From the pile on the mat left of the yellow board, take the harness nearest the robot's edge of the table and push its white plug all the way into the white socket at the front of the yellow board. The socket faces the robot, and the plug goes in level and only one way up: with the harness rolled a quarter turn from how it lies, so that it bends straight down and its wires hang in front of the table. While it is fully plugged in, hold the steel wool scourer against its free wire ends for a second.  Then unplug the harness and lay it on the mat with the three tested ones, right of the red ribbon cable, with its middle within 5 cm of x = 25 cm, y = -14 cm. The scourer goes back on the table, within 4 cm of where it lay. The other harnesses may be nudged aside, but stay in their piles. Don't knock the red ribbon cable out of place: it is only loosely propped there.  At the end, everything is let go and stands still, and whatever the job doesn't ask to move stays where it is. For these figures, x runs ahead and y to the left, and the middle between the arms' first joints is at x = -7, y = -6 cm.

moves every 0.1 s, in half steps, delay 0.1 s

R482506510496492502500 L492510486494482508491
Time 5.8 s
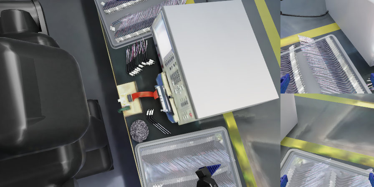C580 R572699218571556542551499414103e468674160 L500702390583556493492500400103e391674357

R464510519494486502500 L485520470488464516491
R439520531488478506500 L479532442482444526478
R423526541484470508500 L473538428479430532482
R415526546484466508500 L469542419475418536473
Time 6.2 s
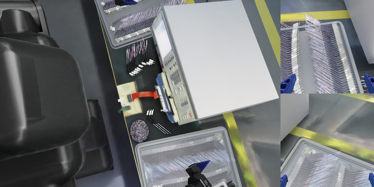C580 R563702223564561547562495421103e466672158 L496708385573568511522492403083e390676354

R413528544484468508500 L468540413475410536482e598560506
R411528544482468506500 L472538406471406535475e630558516
R411526548482466506500 L476540402467404533483e632484594
R411528546484464508500 L484542398462404527478e626420636
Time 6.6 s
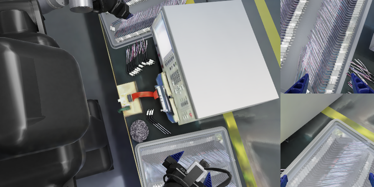C580 R546707232549570552579490439103e466669155 L490716370543586528571486431051e404682356

R413528546484464508500 L472548410460398529486e626394638
R415530546482464508500 L468558405455384529482e616418598
R415532546482462508500 L466562401448374527488e593460548
R417536543480460508500 L476564394444370519486e556500507
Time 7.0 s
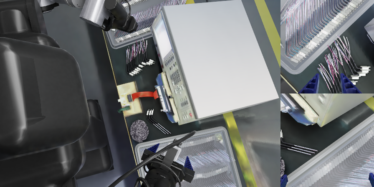C580 R527714241530579553592490463103e470667155 L490723354524595519594482472026e418676368

R419540541478458508500 L488562388442372509491e516530474
R427548537478452508500 L502560380440380497489e477550448
R431556535478450510500 L510556378442394489493e445558429
R444556527478458510500 L508542410458426489495
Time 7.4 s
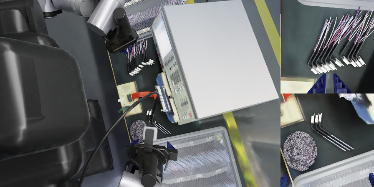C580 R511723249509589545600492496103e481670161 L489734334516599496583488554010e419680364

R456550521480462508500 L509532426466440489500
R470538513486472506500 L505522442474456490494
R480526510490482504500 L501514456482472494500
R490514504496492502500 L502506478492486498500e486506482
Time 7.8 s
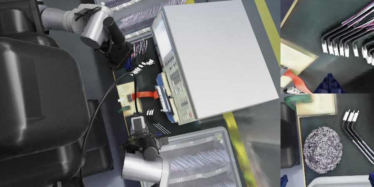C580 R503732253494594535598499520103e489674170 L491740321528595484555498584000e409688351

R498504502 L502502490
hold
hold
hold
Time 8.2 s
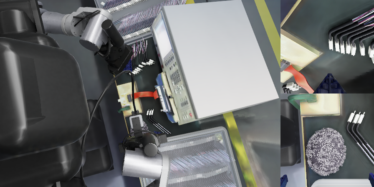C580 R502733253492594534597500523103e490675172 L491740319529594482551500586000e407689349

hold
R494526512500500500488 L506514500500496500500
R490550524500500500488 L512526496
R480572526500498504484 L512536490498494500500
R484584524498498502489 L514540488498494500500
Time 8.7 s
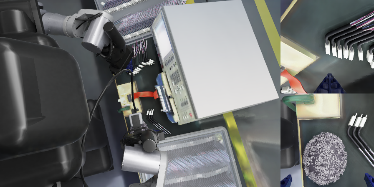C580 R501740256493594534597499523090e488678174 L493744319530594484549499587000e408689348

R486570514498500502492 L506534488
R488550508 L504526490
R496526504 L502512492
R496508502 L500504494
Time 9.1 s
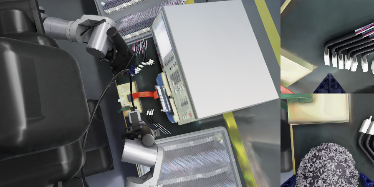C580 R500753259492594533597500523081e485682177 L494750319530594485548499588000e408690346

L502500492
L502498492
L502498492
L502498492
L500500496
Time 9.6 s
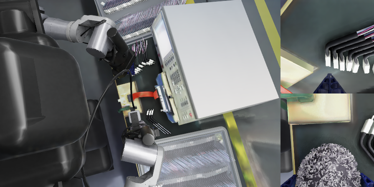C580 R500753259492594533597500523081e485682177 L494750318530594484547500588000e408691345

hold
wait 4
L502506500
R500502500 L502514498
R500502500500500500465 L500516500
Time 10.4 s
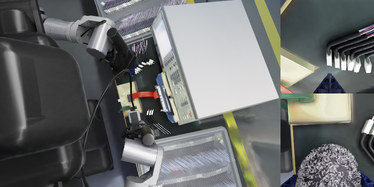C580 R500753259492594533597500523081e485683177 L495751318530594484547500588000e408691345

R500502500500500500465 L498514500
R500502500500500500478 L498508500
R502500500500500500485 L498504500
R502500500500500500485 L500502502500500500514
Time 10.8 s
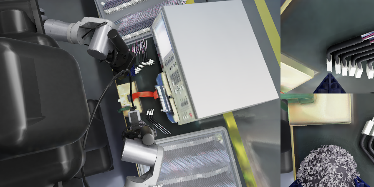C580 R499753259492594533597500523061e485683177 L495753317530594484547500588000e408691344

R500500500500500500485 L500502504500500500512
L500502506500500500509
L500502508
L498504506
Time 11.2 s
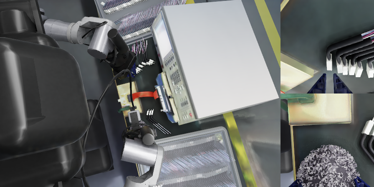C580 R499753259492594533597500523061e485683177 L495753317530594483548500588011e407691344

L498504506
L498502506
L498502506
L498502506
L498502504
L498502504
L498502504
L498502504
L498502504
hold
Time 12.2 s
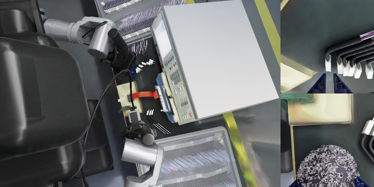C580 R499753259492594533597500523061e485683177 L495753318530594483548500588011e407691344

hold
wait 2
L498498496
L496498494
L492500496
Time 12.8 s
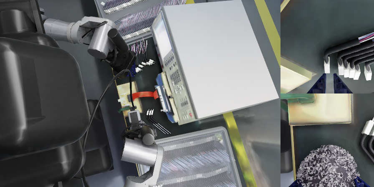C580 R499753259492594533597500523061e485683177 L495753318530594484548500588011e407691345

L488502500
L488504502
L490504502
L492504502
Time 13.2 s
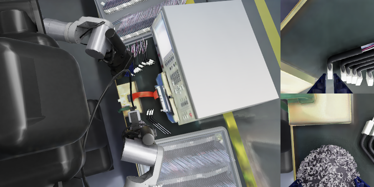C580 R499753259492594533597500523061e485683177 L492754319530594484547500588011e405690344

L494502502
hold
L500500500
L502500498500498500488
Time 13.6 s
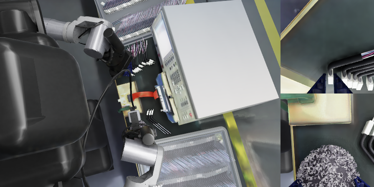C580 R499753259492594533597500523061e485683177 L491755319530594484548500588011e403689345

L500500498500498500488
L500498496498500500495
L502498496498500500495
L502500498500500500495
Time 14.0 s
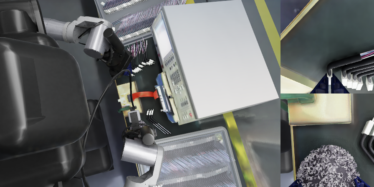C580 R499753259492594533597500523061e485683177 L491755319530594484547500588005e403689345

hold
L500500496
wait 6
R498488500 L500476496
R494474502 L498452496
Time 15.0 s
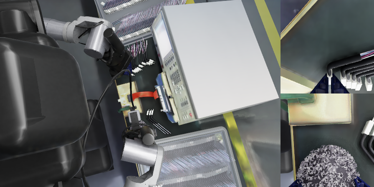C580 R499753259492594533597500523061e484682177 L490755319529594484547500588005e403689345

R474468504506500502490 L486430482486494498495
R456468505512502502490 L469426469476490500495
R438482501516502504490 L451444461460484505495
R432494503520500506490 L443458451444478505495e423472465
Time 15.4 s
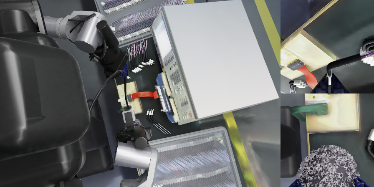C580 R493747261492592539598500522061e481682174 L486741311530591470542516589005e399687343

R428502499520500506490 L439486461434472509495e417468451
R426502499520502506490 L445504461426468509495
R426508505522502508490 L447522471426468511495
R428516509522502508490 L449526471424468513495
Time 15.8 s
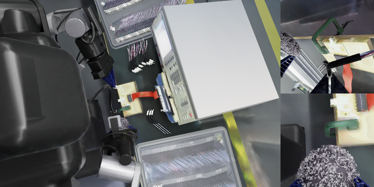C580 R480746262489584554598499521061e469679165 L474737300534566434525562575005e385682335

R440530515520502508490 L464538479424466513495
R446536521520502508490 L474548482422468513495
R460536519516502506490 L488552490428472513495
R466532517514500506490 L496552494434474511495
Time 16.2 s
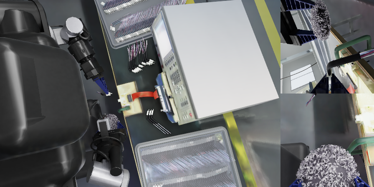C580 R469751266487574566598499520061e459677161 L468743294548525416507595532005e387686328

R478524514510500504490 L500540496452480509495
R484520508506502504490 L500532498466486509495e564528517
R490510506 L502516502484492504495e536512519
R494506500 L494512504
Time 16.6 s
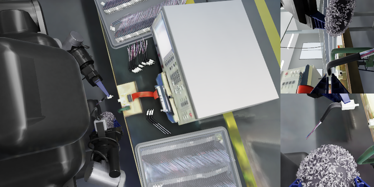C580 R465756269486568572598500519061e458678162 L468749292558499419501600500005e401693328

L494506510
L494506510
L496504510
L496504510
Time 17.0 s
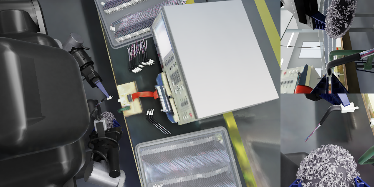C580 R465756269486568572598500519061e458678162 L468750292558499419500600499005e402694329

L498502508
L498502504
hold
hold
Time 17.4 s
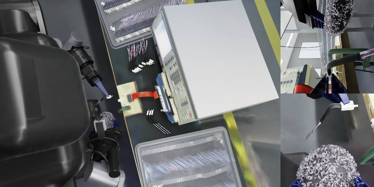C580 R465756269486568572598500519061e457678162 L468750293558500419500600500005e402693329

hold
L508506488
L516510474
L517508466
L519504464
L514502476e512504500
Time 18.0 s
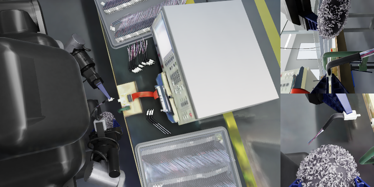C580 R465756269486568572598500519061e457678162 L470753290558502418499600501005e403694328

L508498484e508502504
L496500492
hold
hold
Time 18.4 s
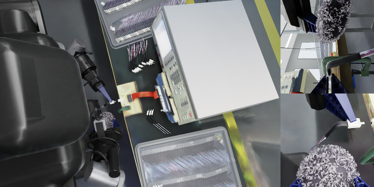C580 R465756269486568572598500519061e457678162 L471753287558500419500600500005e404694328

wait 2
L504498500
L508500502
L510500502
L510502502
L512500504
L514500504e512500516
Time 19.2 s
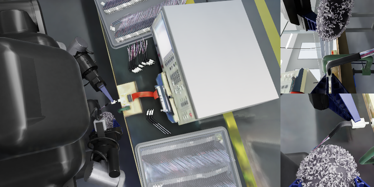C580 R465756269486568572598500519061e457678162 L473753287558500419500600500005e404695329

L512500504e512500518
L510500502
L512500504
L510498504
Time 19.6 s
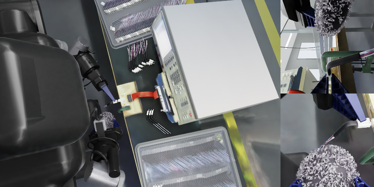C580 R465756269486568572598500519061e457678162 L475753288558500418499600500005e406695331

L504498502
L504500502
L504500500
L504498500
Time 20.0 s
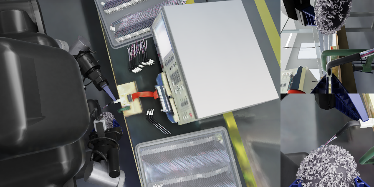C580 R465756269486568572598500519061e457678162 L475753288558500418499600500005e406695331

L504498502
hold
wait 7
R496520500500496500490 L502500500
R492542500498492500490
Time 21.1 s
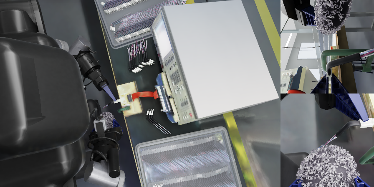C580 R464757269485568572598500520061e458679163 L475753288558501418499600500005e406695331

R492564500496488498490
R492574500494486498490
R490582502494486498490
R488580508496486498490e553524543
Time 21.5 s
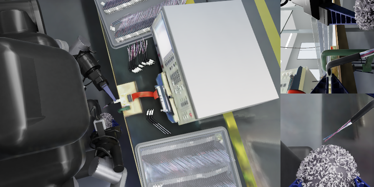C580 R462770270480570568596500528061e462683168 L475753288558501418499600500005e406695331

R482566524496492498490e543528549
R481552542496496498490 Le504498512
R479522552 Le504498514
R489504544
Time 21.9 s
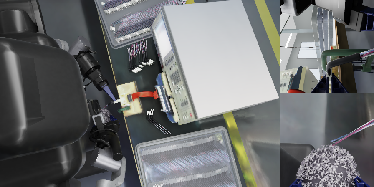C580 R458782276477572566594500533061e467689177 L475753288558500419499600500005e406694332

R496490528e504508516
R498484514e508500502
R502480506
R504482502
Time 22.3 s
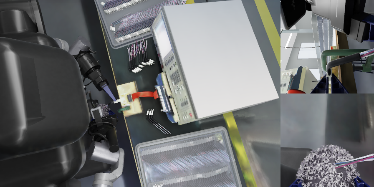C580 R456780281477572565594501533061e467691181 L475753288558500418499600500005e406694333

R504490498
R504496500
R504498500
R504498502
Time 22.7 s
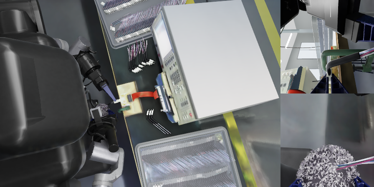C580 R456778281477572565594501533061e467690180 L475753288558500418499600500005e406694333

R504498502
R504498502
R504498502
R504498502
R504498502
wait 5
R508510482
R513522464
R527500432
R524474410496500500490
R523434432494504498490
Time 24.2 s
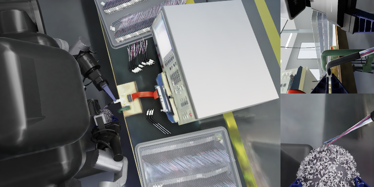C580 R461778272478572566595500532061e470686174 L475753288558500418499600500005e406694333

R517406462492510498490
R514392480492512500490 L498500498
R516394480492510500490 L494500496
R540408485484508496490 L490500494
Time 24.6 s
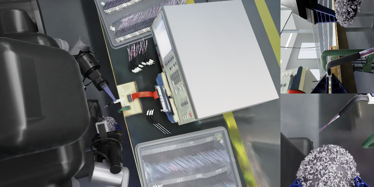C580 R467759264484576563597500525061e469677163 L475753288558500418500600500005e406694333

R560424487476506494490 L486500494e496496506
R590456498468500491490 L482500492e494496508
R604484502462496491490 L476500490
R596510502468496491490 L476500490
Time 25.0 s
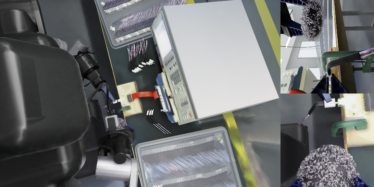C580 R481746261489588547598500522061e477677166 L474753288559500419500600500005e405694334

R580526499474498492490 L478500492
R540538491484498498490 L478500492
R516540494494498500490 L480500494
R498530490 L484502496
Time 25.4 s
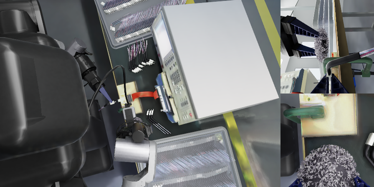C580 R496750262493594535597498523061e489680177 L471752287559500419500600500005e403693333

R492516492 L488502496
R490508494498500504520 L492502498
R490508494496500504520 L492502498
R492506494496500502514 L492504498
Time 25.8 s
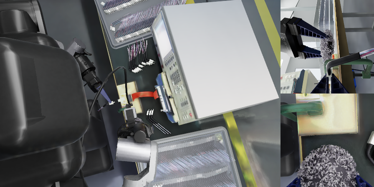C580 R496752262493594534597499523071e488680177 L470752286559500419500600500005e402693333

R494506494 L492504498
R496504496 L494502500
R496504496 L496502500
R498502498
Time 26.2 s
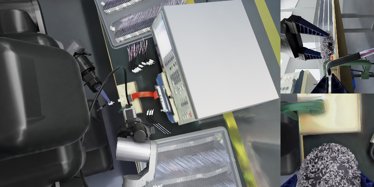C580 R496753262492594533597500523079e488681178 L469752286558500419500600500005e402693333

hold
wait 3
R500476500504504500500 L502474506510508500495
R500450498508508500500 L502450514522514502495
R506412494514514498500 L508436520540522501495
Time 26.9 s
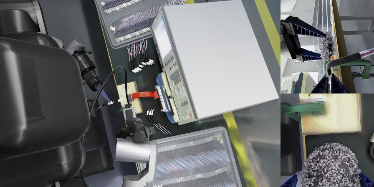C580 R495750261493593535598500521079e488680176 L469750287555506417498600506005e398690336

R504438496510510498500 L508452508534520499495
R506426496512512498500 L516438508542526497495
R529418459518524502500 L520452504560534501495
R561418431526530498500 L534448497566542493495
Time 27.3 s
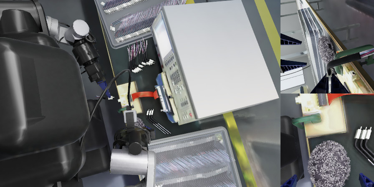C580 R497734259497590544599499510079e486673168 L471742291539536415498592538005e391677352

R578456405524532498500 L540464477562546485495
R582482397522528498500 L545476467558550477495
R586496390516530498500 L547486459556552473495
R584496393516528500500e451412465 L549492459555552471495
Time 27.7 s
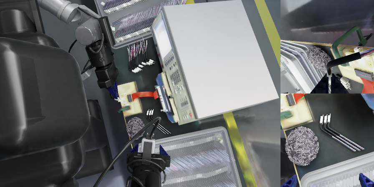C580 R512725242508580560599498490079e475650148 L479738289518571432525563573005e410671369

R570498409514524500500e460448481 L555490443551552471495
R565500419510524498500 L555490437551552471495
R541500445508514500500 L559494417543546471495
R531500459506510500500 L562498401537542469495
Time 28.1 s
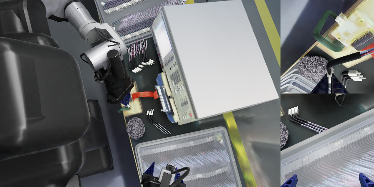C580 R525724225517573566597500475079e467639143 L490739281514591461562522575005e437682361

R516500480504506500500 L560506397530534473495
R506502492e486516500 L556508397522526476495e574524387
Re488518502 L566518411520512476495e554516391
L573524421518500478495
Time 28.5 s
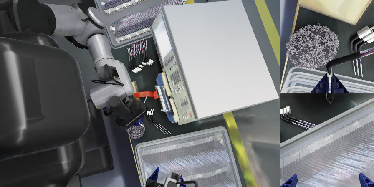C580 R527724222520572567596501471079e464641143 L504741262527594478578492562005e457689339

L561542445514494484495
L543558461508494490495
L520554480504496496495
Re490514502 L504540484
